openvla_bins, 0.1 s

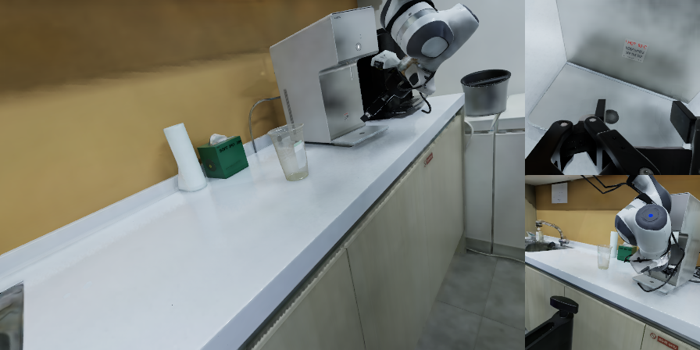R 346 -195 860, -41 54 74, 59 -46 66, 62. Camera 254, -26 -91 -31

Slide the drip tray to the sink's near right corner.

128 129 130 128 128 128 190
